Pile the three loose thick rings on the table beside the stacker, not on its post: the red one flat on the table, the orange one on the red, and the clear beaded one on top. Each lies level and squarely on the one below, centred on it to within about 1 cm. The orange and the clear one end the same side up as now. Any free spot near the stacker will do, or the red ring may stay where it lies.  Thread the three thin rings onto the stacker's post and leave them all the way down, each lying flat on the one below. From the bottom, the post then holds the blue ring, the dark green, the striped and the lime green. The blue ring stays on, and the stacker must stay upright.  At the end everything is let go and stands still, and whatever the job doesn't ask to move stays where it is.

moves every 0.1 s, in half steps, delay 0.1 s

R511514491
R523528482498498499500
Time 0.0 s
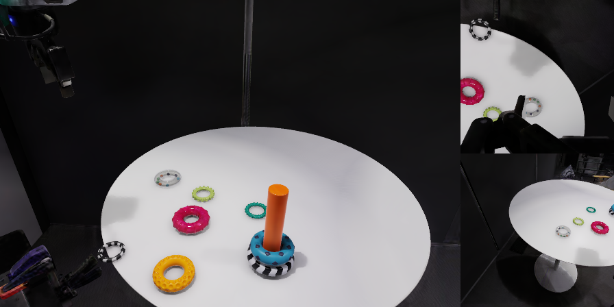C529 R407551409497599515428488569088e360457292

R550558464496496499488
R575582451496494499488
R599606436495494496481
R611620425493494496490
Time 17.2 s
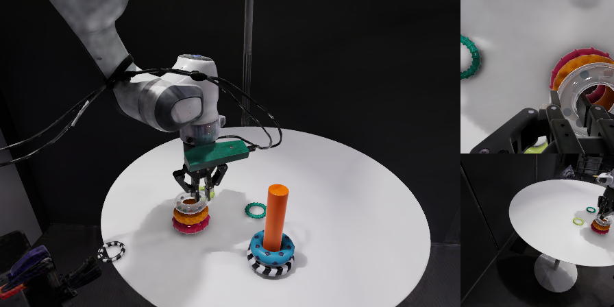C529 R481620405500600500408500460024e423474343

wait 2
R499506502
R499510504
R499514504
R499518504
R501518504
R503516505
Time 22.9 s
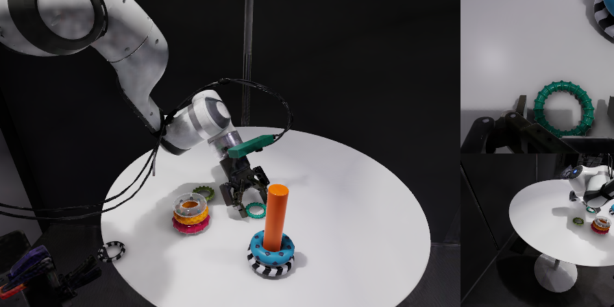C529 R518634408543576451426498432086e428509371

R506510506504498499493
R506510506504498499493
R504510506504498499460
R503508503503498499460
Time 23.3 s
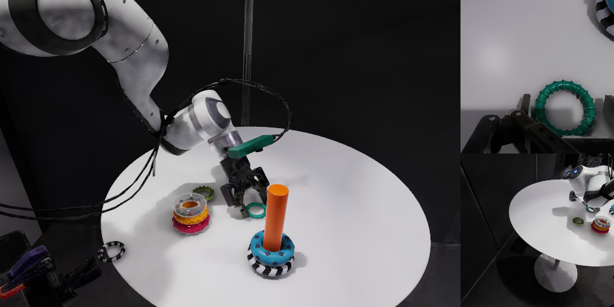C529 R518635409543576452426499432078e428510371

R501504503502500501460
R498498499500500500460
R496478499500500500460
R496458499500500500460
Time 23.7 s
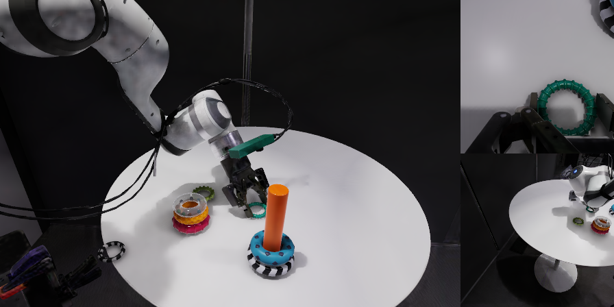C529 R519635410544576453427500432065e428509371

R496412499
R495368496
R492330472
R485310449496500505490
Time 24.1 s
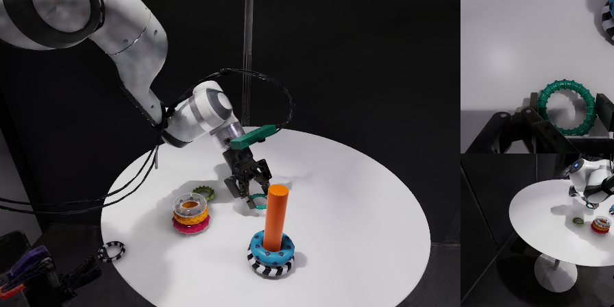C529 R521626412546576454427503432062e427505370

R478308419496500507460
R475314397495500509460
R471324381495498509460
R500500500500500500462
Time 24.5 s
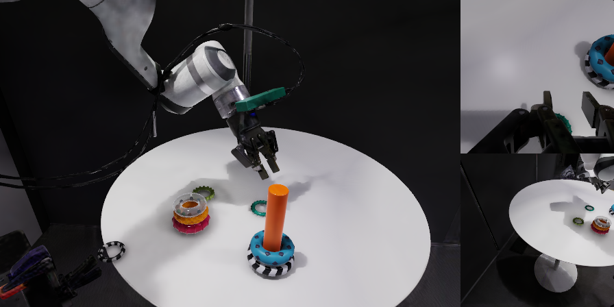C529 R525600406546576454426504433035e424490363

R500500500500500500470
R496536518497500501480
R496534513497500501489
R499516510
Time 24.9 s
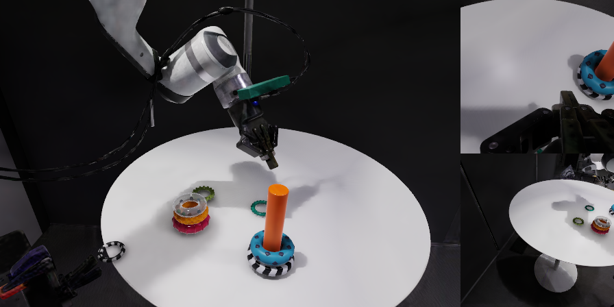C529 R525595403546576454426504433001e422485359

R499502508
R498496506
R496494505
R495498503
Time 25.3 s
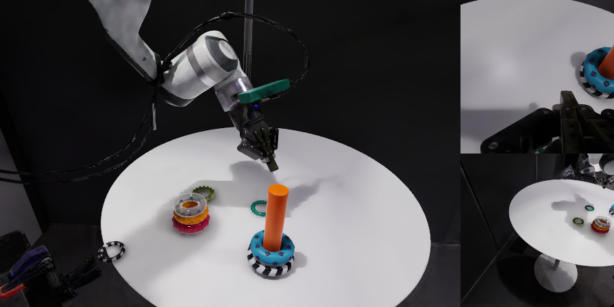C529 R526597404546576454426504433001e423487360

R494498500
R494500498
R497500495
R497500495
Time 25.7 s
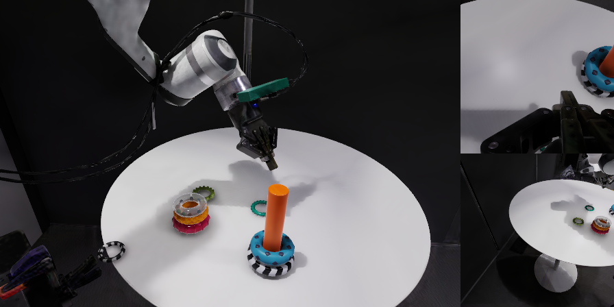C529 R525596405546576455426504432001e423487360

R497500495
R496502494
R495502496
R495502496
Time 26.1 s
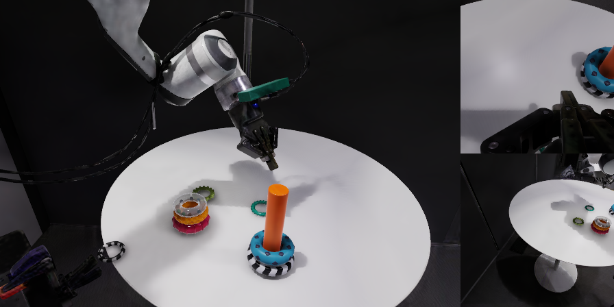C529 R525596405546576454426504433001e423487361

R497502497
R497500497
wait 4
R498518508500498500540
R497538516499498502540
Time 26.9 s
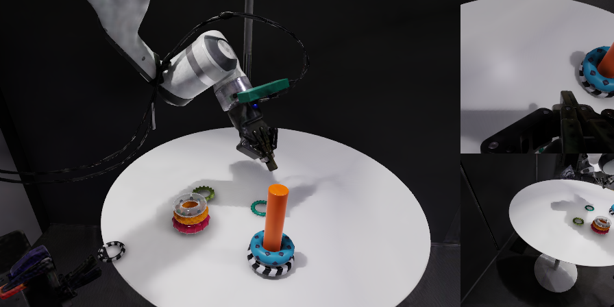C529 R525597405546576454426504433002e423487361

R497584528497498503540
R502622540497498503540
R507652549499498502540
R514668555499498502540
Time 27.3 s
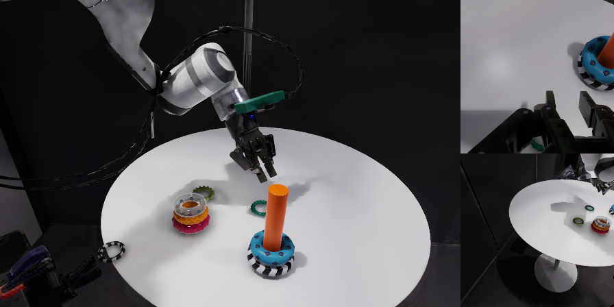C529 R522606406544576452426500432037e424492364

R518648554502498501540
R521622553504500499535
R523588545507500498526
R524564537508500496516
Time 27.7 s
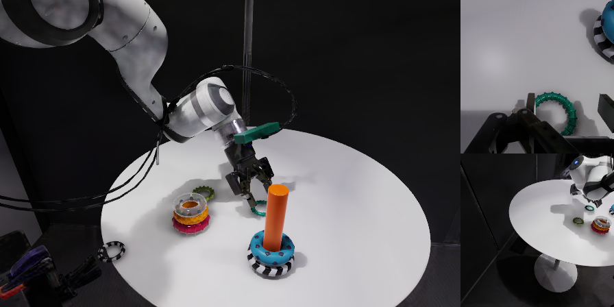C529 R521627410543575450427496431075e427507370

R520538530508502496507
R517522525508502496500
R514514521509502497500
R513508519507502498500
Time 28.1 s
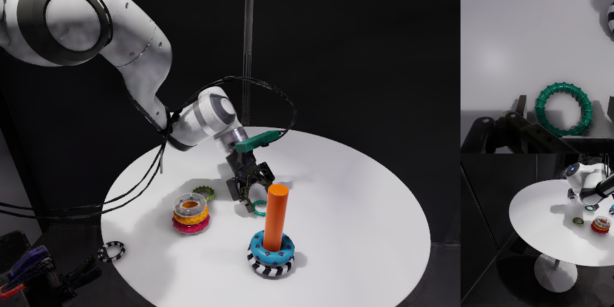C529 R523633412544575450427497431086e429513372

R511508516507502498500
R511510516507502498500
R509510511506502500500
R506510508
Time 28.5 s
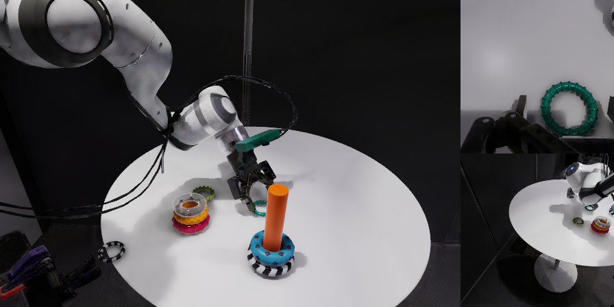C529 R523632413544575451427498432086e429514372

R504508506
R503504503
hold
hold
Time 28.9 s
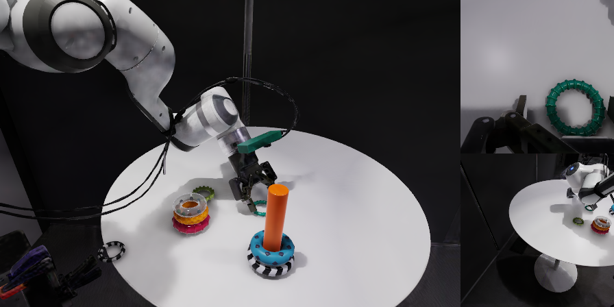C529 R524634414543576452427499432086e430516372

hold
hold
hold
hold
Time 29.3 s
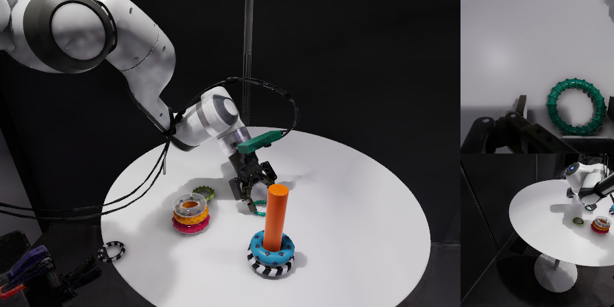C529 R524634414543577453427499432086e430516372

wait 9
R496502492
R493506489
R490508486
R492512487
R495514490
R498510493
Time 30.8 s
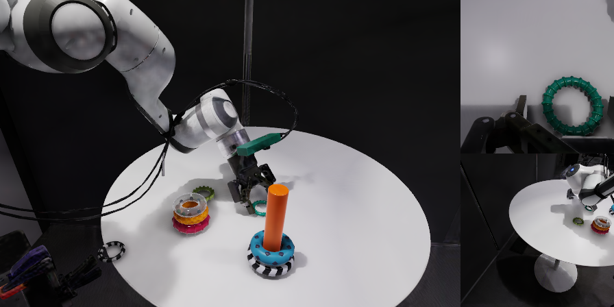C529 R523636413543577452427498432086e430516372

R501512496501500496494
R501516496501500496494
R500520494
R497526489
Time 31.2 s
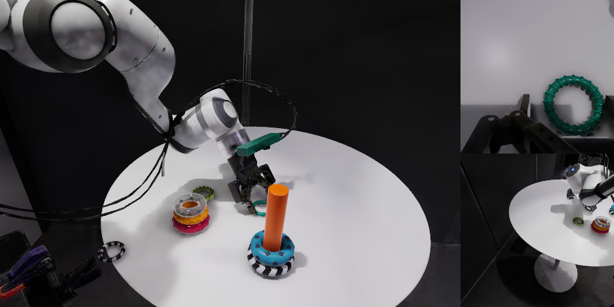C529 R523635414543577453427499432080e430515372

R497528489
R497532489
R500500500500500500500
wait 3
R497496491
R493494483499500497500
R493494483
R495494484
R496494486
R497494489
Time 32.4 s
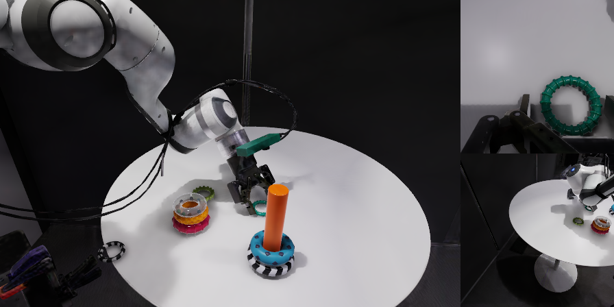C529 R523635413543577453427499432080e430515371

R497494489
R497494489
R499494491
R500494494
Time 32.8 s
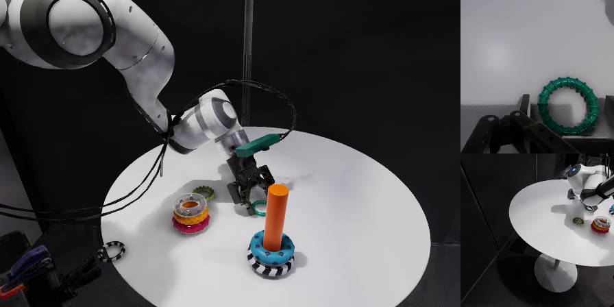C529 R523635412543577453427499432080e430514371

R501494498
R499494502
R501496504
hold
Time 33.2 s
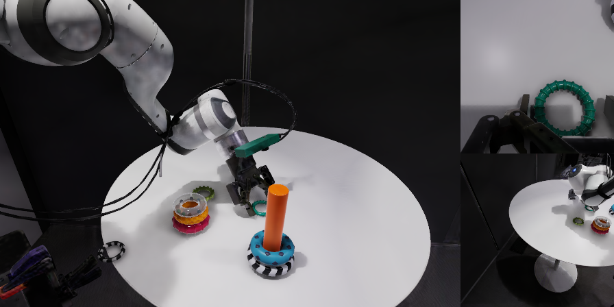C529 R522635411544577453427499432080e429513371

hold
hold
hold
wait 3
R502502501500500500460
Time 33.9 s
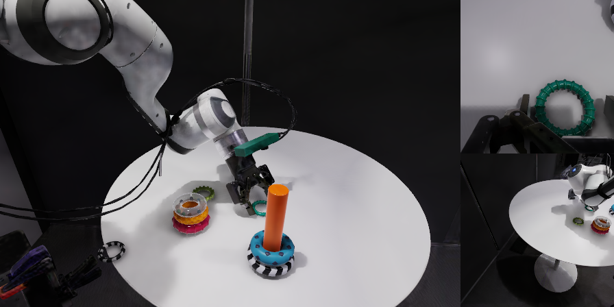C529 R522634411544576453427500432080e429513371

R502502501500500500460
R502502501500500500460
R502502501500500500460
R500504500500500500460
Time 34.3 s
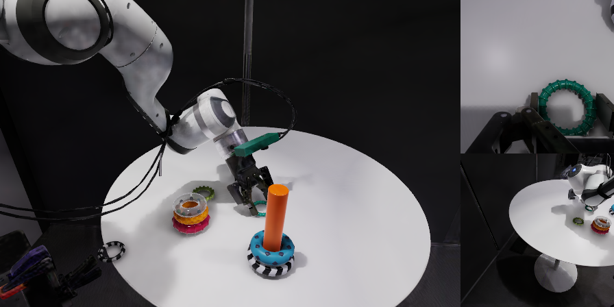C529 R522634411544576453427500432064e429513371

R500504500500500500460
R500504500500500500460
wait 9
R500482500
R500462500
R500416500
R500370500
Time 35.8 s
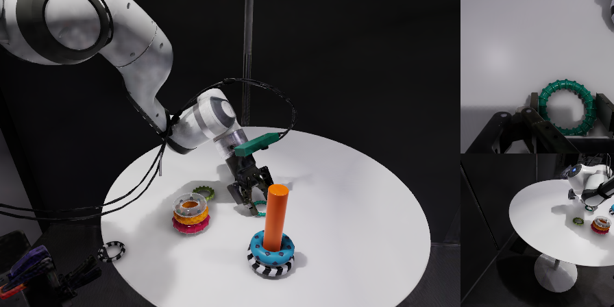C529 R523634412544576453427500432064e429511371

R497328482
R490302459
R481300429496500507490
R475306403496500507490
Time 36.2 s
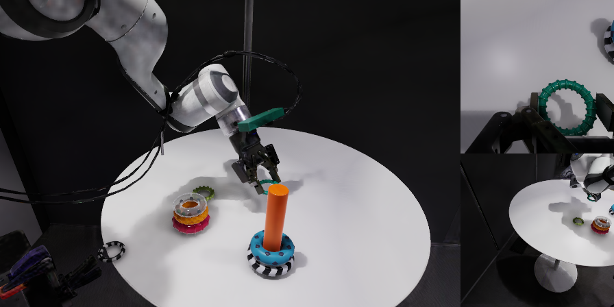C529 R526614413546576454427503432064e427501368

R471322381497500510490
R468336365497498510490
R466356346497498510490
R465370335498498508490
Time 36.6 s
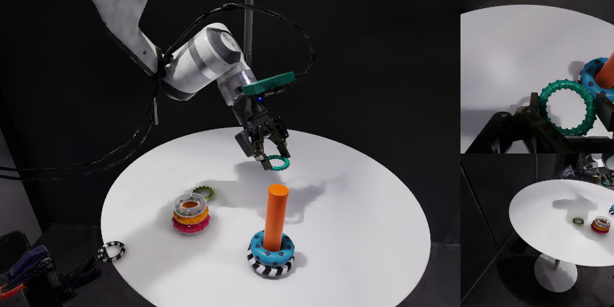C529 R528589400545576453426503433064e422483357

R464412333498496508490
R464450339500494506490
R465500381502494507490
R467534420502494507490
